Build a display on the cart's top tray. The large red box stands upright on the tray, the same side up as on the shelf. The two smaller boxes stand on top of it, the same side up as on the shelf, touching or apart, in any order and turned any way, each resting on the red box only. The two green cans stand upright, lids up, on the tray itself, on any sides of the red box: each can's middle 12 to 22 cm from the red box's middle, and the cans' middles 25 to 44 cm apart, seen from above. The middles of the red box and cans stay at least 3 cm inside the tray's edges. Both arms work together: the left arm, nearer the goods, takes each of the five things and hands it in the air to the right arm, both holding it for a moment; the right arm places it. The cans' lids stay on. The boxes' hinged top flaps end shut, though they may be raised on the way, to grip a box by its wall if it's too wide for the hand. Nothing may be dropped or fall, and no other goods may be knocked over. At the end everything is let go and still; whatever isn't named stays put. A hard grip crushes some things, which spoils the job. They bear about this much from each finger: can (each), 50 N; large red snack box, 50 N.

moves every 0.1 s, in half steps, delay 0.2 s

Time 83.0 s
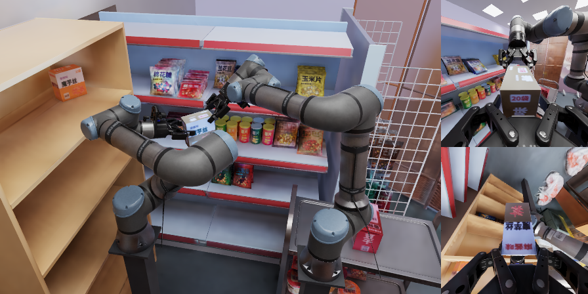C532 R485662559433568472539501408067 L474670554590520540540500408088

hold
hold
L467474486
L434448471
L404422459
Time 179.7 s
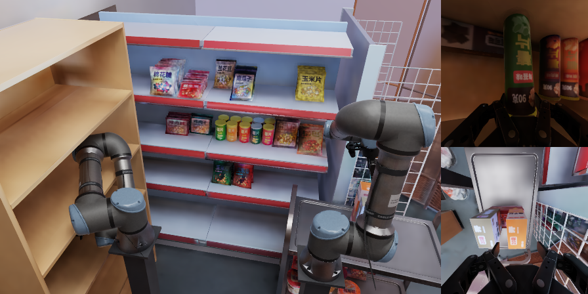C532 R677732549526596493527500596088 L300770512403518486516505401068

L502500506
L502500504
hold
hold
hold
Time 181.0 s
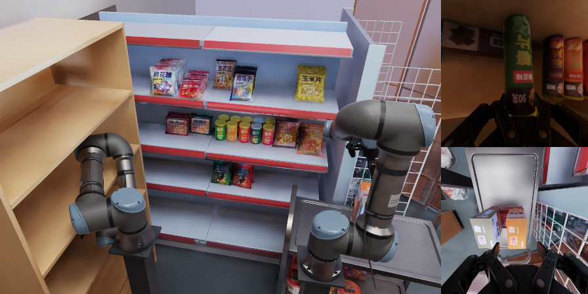C532 R677732549526596493527500596088 L301770516402518490511505401068

L592482700498554504490
L622480724498562506490
L601484679500550504490
L626482688498556504490
L656480696498562506490
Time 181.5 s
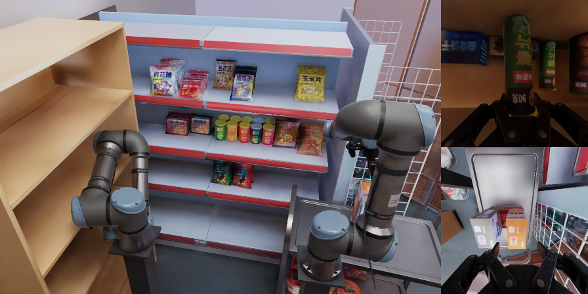C532 R677732549526596493527500596088 L314768544402516515485503401068

L630484658500550504490
L667480672500558506490
L701478678500566506490
L669482642500554504490
L708480648500562506490
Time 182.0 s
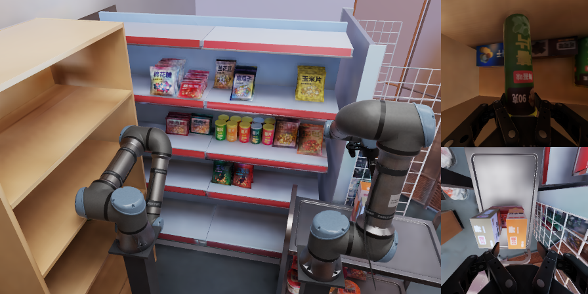C532 R677732549526596493527500596088 L335765569410514542458501409068

L742480644500568506490
L700484612500556504490
L736482608502562506490
L765480595502568506490
L716484569502554504490
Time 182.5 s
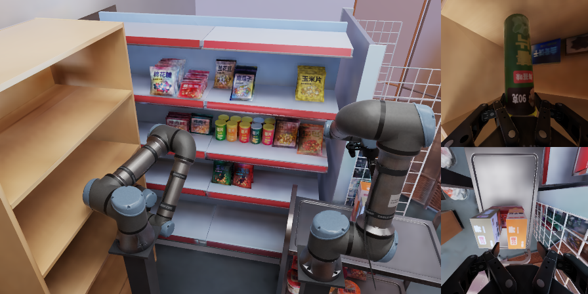C532 R677732549526596493527500596088 L366762590428512568431499428068

L747482560502562506490
L765480543504566506490
L714484527502552504490
L735484514504556504490
L744484496504558504490
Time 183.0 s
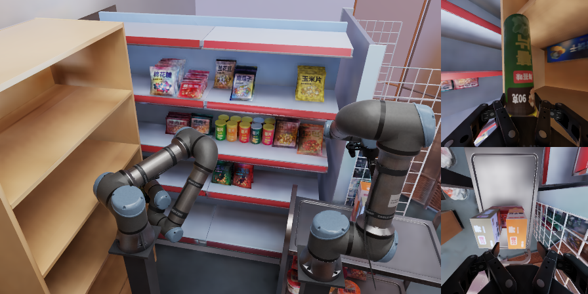C532 R677732549526596493527500596088 L403760601453509588412497453068

L761482481504562504490
L707486479504550504490
L703486466504550504490
L688488456504546502490
L682488449504546502490
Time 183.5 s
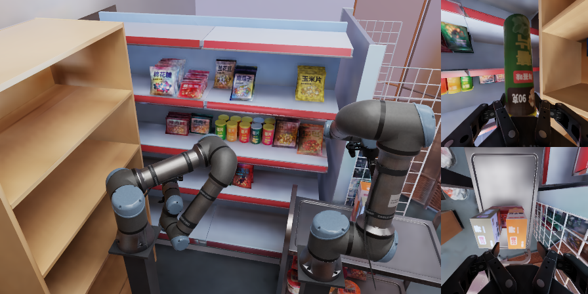C532 R677732549526596493527500596088 L437758599480507598402495480068

L668490447502542502490
L640490451502536502490
L604494461502526500490
L567496473502518500490
L539496484502510500490
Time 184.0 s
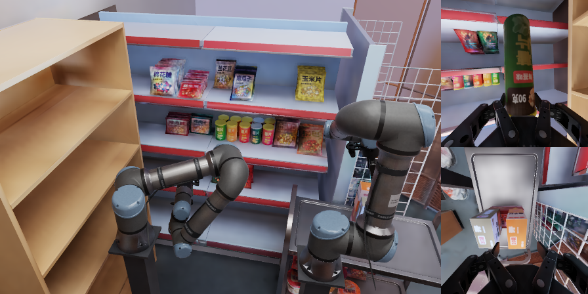C532 R677732549526596493527500596088 L461756592501505600400494501068

L520498493
L510498497
L504498500
hold
hold
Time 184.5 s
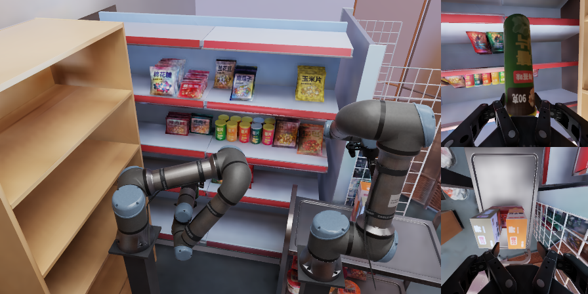C532 R677732549526596493527500596088 L466756590505505600400493506068

hold
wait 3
L512500499498502500490
L544498498498508500490
L596492493496518500490
L657484484494530502490
